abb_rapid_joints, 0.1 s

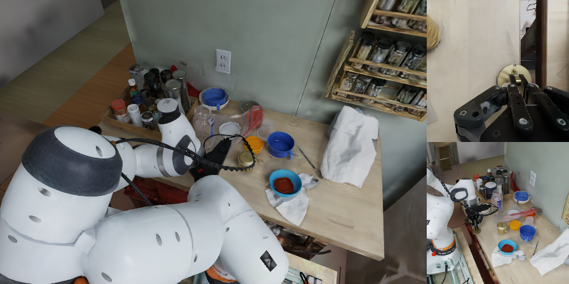R joints -35 -45 98 -164 52 136 -79, 229 136 29, -1 -37 -93, -100 3 0, 11. Camera -202 -32 854, 60 22 -77, 35 -94 0
MoveAbsJ [-34.6,-45.2,98.3,-164.2,51.7,135.9,-78.8], vmax, fine, tool0;
g_MoveTo 10.9;

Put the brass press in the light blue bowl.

MoveAbsJ [-32.0,-46.2,94.8,-164.4,49.6,133.5,-78.2], vmax, fine, tool0;
g_MoveTo 0.0;
